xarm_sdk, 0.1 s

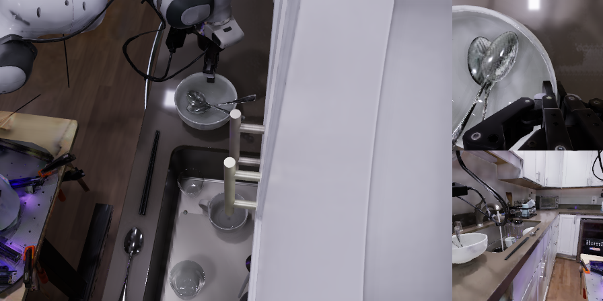R 559 364 70, -3 -15 -99, 2 99 -15, 6. Camera 697 -439 1135, -6 48 -87, 99 12 0
arm.set_servo_cartesian([558.6, 364.1, 70.0, -171.3, -1.5, 178.4])
arm.set_gripper_position(63)

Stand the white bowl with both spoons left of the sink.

arm.set_servo_cartesian([550.5, 441.7, 83.1, -170.1, -0.5, 180.8])
arm.set_gripper_position(4)
